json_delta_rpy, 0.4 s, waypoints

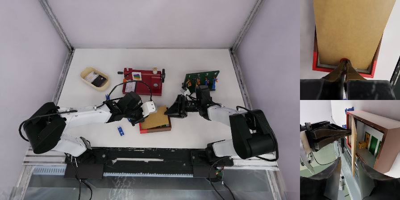R 201 -99 105, 15 92 -37, 7 -39 -92, 27. L 182 33 59, 17 -62 -77, -97 -26 0, 0. Camera -147 -22 874, 48 2 -88, 2 -100 -1

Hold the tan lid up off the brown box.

{"right": {"position": {"x": -0.1, "y": 11.8, "z": -14.0}, "rotation": {"roll": -0.2, "pitch": 1.2, "yaw": -0.9}, "grip": 0.25}, "left": {"position": {"x": 1.0, "y": -1.1, "z": -1.9}, "rotation": {"roll": 0.1, "pitch": 0.0, "yaw": -0.1}}}
